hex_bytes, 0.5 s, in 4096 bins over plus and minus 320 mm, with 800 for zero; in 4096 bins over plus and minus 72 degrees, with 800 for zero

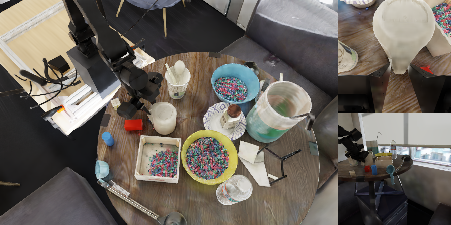R -59 685 364, 42 86 -28, -55 -1 -84, 31. Camera 744, 1 89 45, 100 -1 0

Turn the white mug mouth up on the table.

7E780281C7FEA4F7FAA08
